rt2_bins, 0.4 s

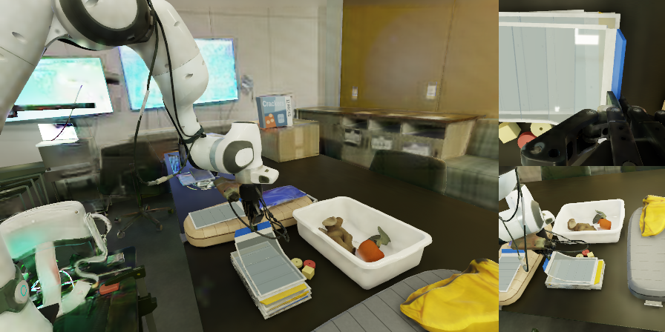R 557 213 114, 1 0 -100, -1 100 0, 4. Camera 299 -452 546, 34 89 -29, 92 -38 -7

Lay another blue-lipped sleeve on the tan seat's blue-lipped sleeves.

0 128 128 190 128 128 128 254
